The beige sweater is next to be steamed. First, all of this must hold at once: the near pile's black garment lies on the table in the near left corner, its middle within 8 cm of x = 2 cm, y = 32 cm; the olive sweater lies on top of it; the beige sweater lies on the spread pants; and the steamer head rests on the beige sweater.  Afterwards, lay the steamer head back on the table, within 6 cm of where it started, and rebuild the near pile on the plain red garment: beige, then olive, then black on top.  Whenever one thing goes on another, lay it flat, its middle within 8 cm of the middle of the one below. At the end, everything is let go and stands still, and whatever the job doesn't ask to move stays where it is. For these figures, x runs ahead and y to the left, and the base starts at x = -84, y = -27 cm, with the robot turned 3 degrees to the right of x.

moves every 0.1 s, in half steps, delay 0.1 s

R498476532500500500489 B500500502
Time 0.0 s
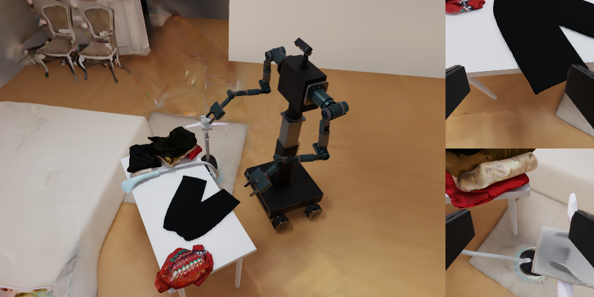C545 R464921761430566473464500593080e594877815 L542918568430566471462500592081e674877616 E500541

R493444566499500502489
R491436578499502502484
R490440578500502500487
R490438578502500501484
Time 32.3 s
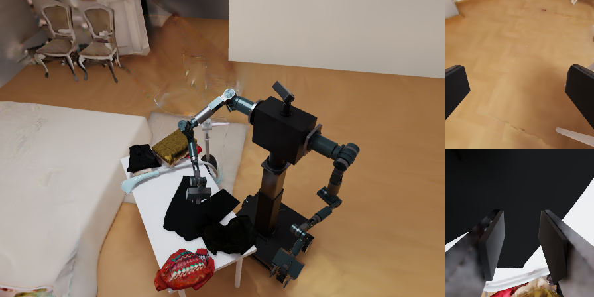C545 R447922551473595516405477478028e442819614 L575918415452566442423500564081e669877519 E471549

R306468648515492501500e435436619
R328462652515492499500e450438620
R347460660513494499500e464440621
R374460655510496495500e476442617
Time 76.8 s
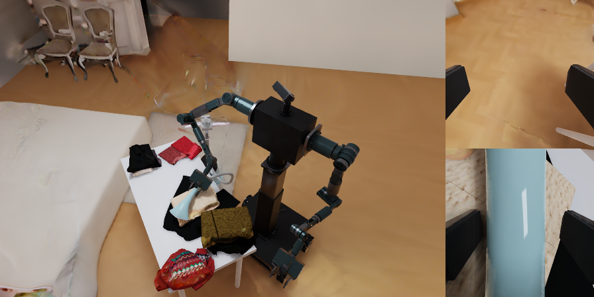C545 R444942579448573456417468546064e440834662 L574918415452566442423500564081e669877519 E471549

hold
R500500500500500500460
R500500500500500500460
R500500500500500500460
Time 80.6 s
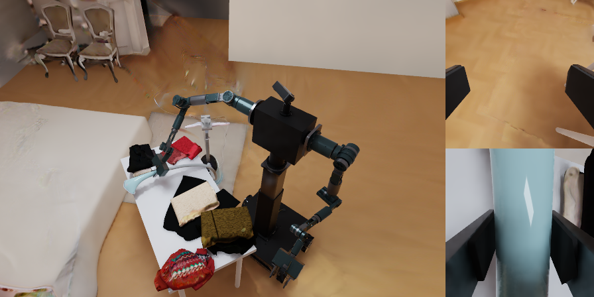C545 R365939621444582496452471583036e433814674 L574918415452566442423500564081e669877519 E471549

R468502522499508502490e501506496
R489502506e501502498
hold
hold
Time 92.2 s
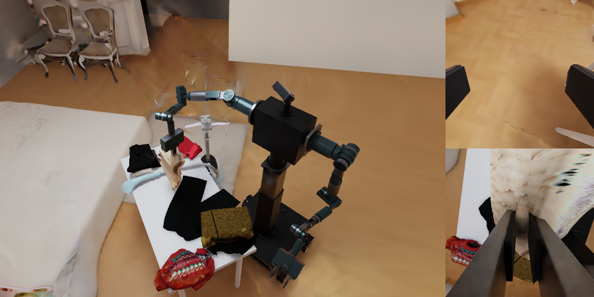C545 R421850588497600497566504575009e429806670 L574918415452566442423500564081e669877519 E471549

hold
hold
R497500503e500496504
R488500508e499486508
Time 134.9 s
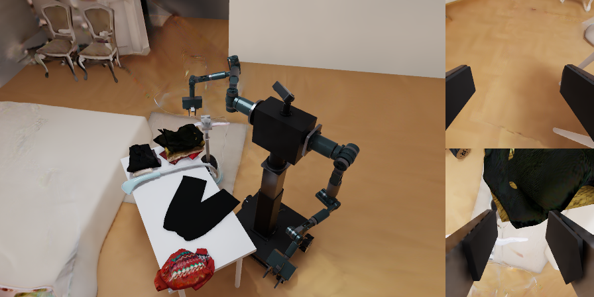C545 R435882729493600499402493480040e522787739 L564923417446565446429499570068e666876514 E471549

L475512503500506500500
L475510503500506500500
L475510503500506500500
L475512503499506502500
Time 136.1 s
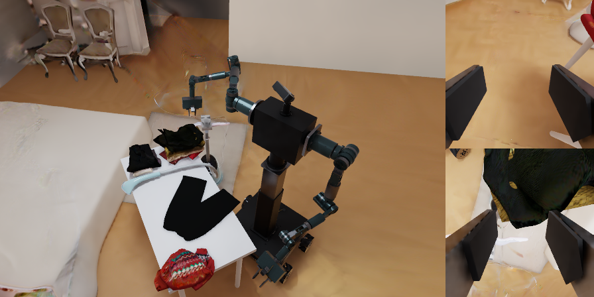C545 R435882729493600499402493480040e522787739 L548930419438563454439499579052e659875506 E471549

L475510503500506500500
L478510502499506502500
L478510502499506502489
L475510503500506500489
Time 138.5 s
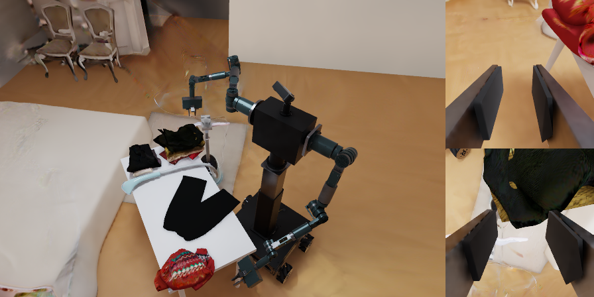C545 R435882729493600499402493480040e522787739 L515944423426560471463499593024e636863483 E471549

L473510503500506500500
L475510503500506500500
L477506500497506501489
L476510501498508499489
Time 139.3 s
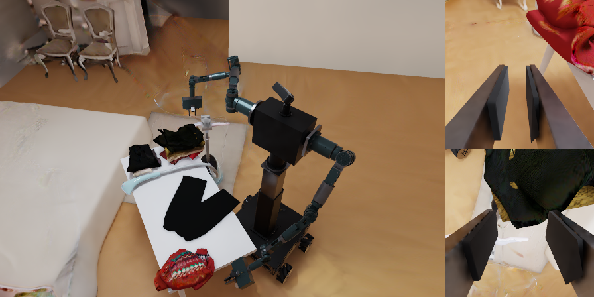C545 R435882729494600499402494480040e522788739 L504948425422559478472499596014e616848475 E471549

Re507522498 L474514505498506499500e484526502
L475514503499506502500
R501496498 L476514501501506503493
R500492500 L476516501500506500493
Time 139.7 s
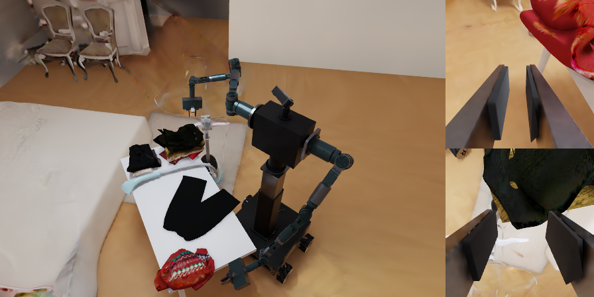C545 R436884729494600499402494480040e523793739 L499951426421559482477499597010e610852476 E471549

R500490500 L476514501500504500500
R500486500 L476514501499506502500
R500484500 L475514503499506502500
R500484500 L473514504498506499500
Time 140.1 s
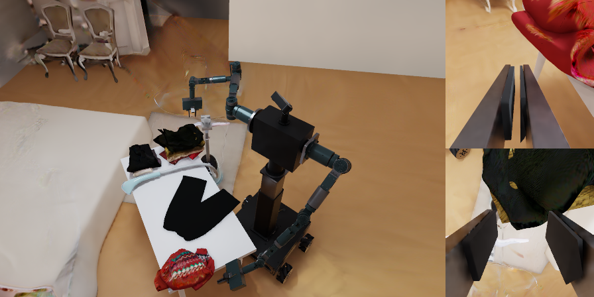C545 R435884729494600499402494480040e524798738 L494953427420558485481499598004e609858475 E471549

R501484498 L473514503500506500500
R501484498 L478512502e494532493
R502484501 L480510507499504502496e502528494
R500482500 L479506515
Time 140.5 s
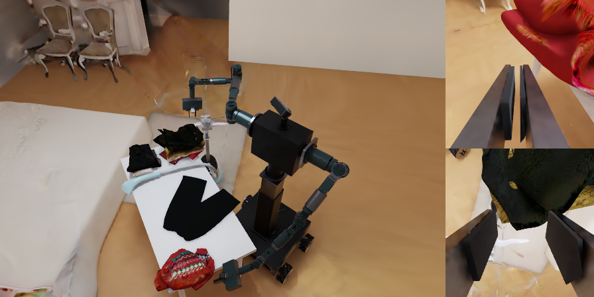C545 R435885729494600499402494481040e524803738 L488955429419558489486500599002e606863475 E471549

R501482498 L481508516
R503482499 L482508514500502500500e503522497
R500488500 L482508514e507526492
R498492499 L487506510500502500500
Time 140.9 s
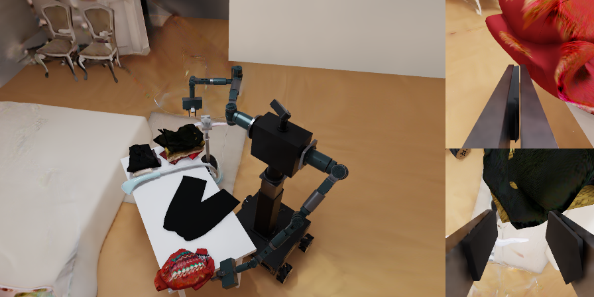C545 R436884729494600499402494480040e525805738 L484956432419557490488500599000e603865477 E471549

R500492500 L491502512
R502490501 L493500512
R503492499 L495502513e499508508
R500496500 L498504510e503512508
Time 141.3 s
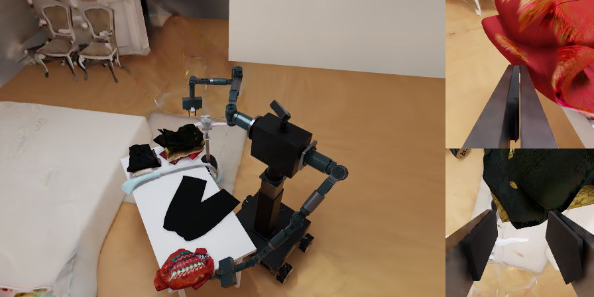C545 R436883729494600499402494480040e525806738 L482956434419558490488500599000e603866477 E471549

L495502509e502510505
L495502507
L497500507
L497502507
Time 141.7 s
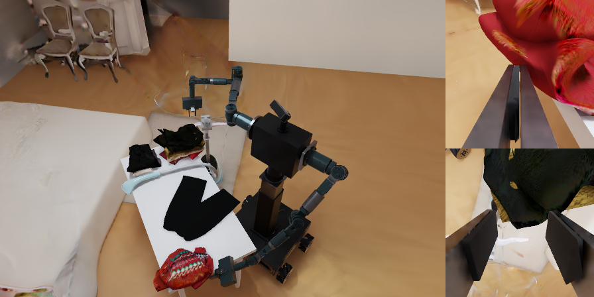C545 R436882729494600499402494480040e525806738 L482957435419558490488500599000e604868477 E471549

L497502507
L496500509
L499502508
L497502507
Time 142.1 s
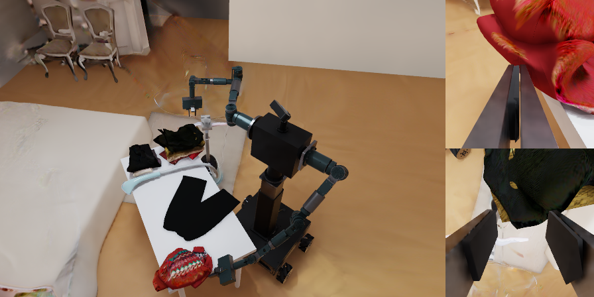C545 R436882729494600499402494480040e525806738 L481956437419558490488500599000e606869477 E471549

L497502507e498508510
L496502509
L496502509
L496502509
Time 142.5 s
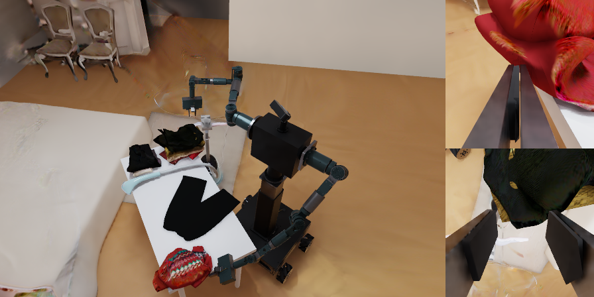C545 R436882729494600499402494480040e525806738 L481957438419558490488500599000e606870478 E471549

L499502504
hold
hold
hold
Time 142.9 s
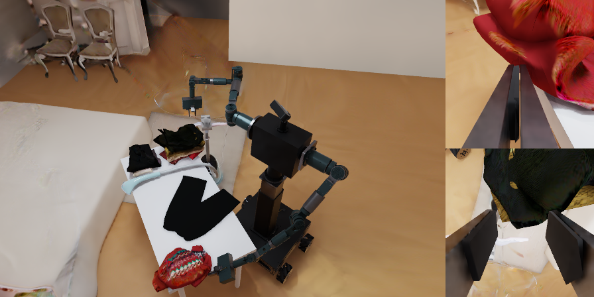C545 R436882729494600499402494480040e525806738 L480957439419558490488500599000e607871477 E471549

hold
L510496495500500500514
L518490492500500500506
L523490492
L527494487
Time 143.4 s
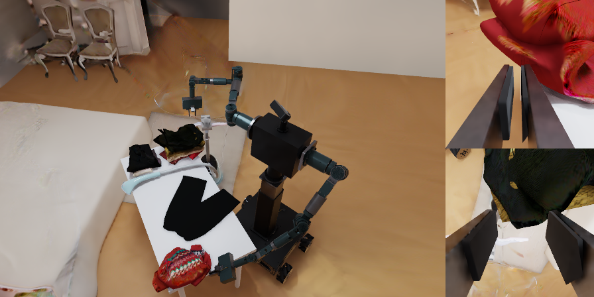C545 R436882729494600499402494480040e525806738 L482955439419557490488499599005e612872474 E471549

L524492488
L524490488
L527490485e536506478
L525490486e534508483
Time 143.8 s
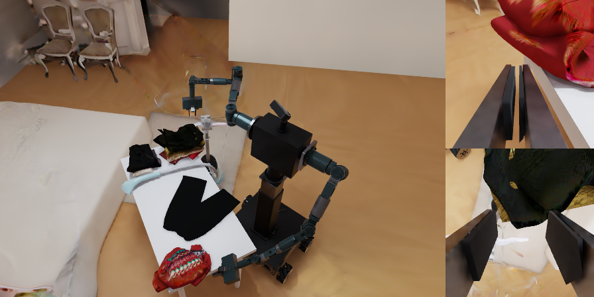C545 R436882729494600499402494480040e525806738 L487953437419558491488500599003e619872467 E471549

L513494490
L536478484500500500518
L562456479500500500518
L562458477498502499524
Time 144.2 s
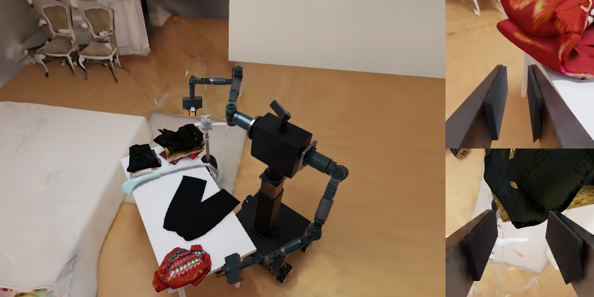C545 R436882729494600499402494480040e525806738 L493948436419558491489499599018e628870461 E471549

L550460483498502499520
L548462482500500500524
L548462480497500501520
L544460485500498500525
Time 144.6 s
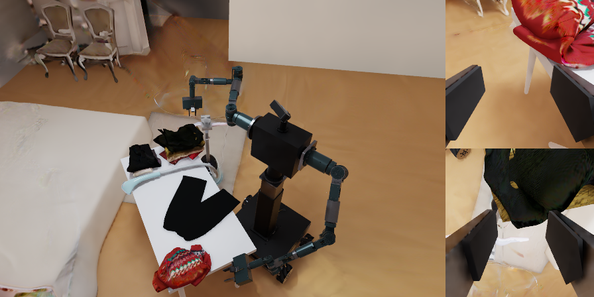C545 R436882729494600499402494480040e525806738 L505939431419557491489500599057e641864451 E471549

L547462484500498500520
L526478488500500500505
L507498494
hold
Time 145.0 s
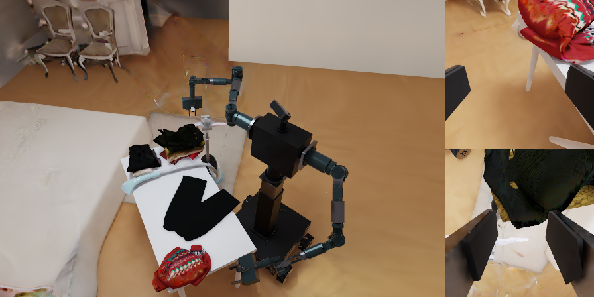C545 R436882729494600499402494480040e525806738 L512933428419558490488500599080e650860447 E471549

hold
hold
hold
hold
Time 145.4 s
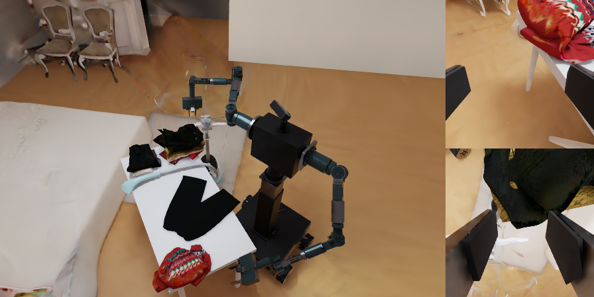C545 R436882729494600499402494480040e525806738 L512933429419558490488500599080e650860447 E471549

hold
hold
hold
hold
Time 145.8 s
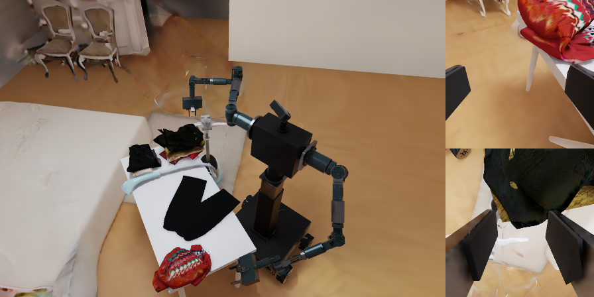C545 R436882729494600499402494480040e525806738 L512933429419558490488500599080e650860447 E471549

hold
hold
hold
hold
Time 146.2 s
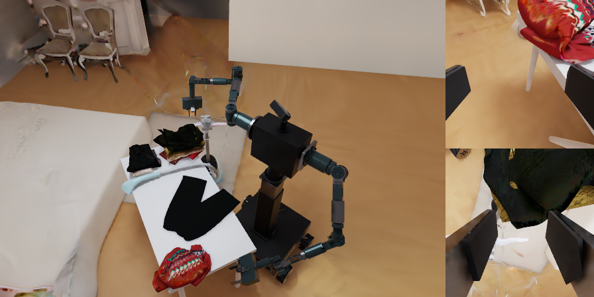C545 R436882729494600499402494480040e525806738 L512933429419558490488500599080e650860447 E471549

done
